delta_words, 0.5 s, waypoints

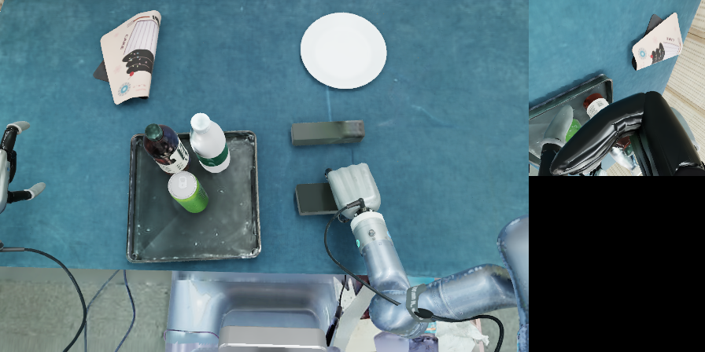R 151 839 175, -41 91 -9, -21 0 98, 59, tips -35 90 120, -48 139 134, -49 80 93, -60 80 76, -71 82 58. L -416 673 213, 43 72 55, -2 -60 80, 99, tips 21 64 142, 33 153 149, 41 67 105, 50 71 82, 66 73 70. Camera 866, -1 97 26, 100 1 0

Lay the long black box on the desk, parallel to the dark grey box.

R down 1 tipaway 0 open 29t498495504i501512500
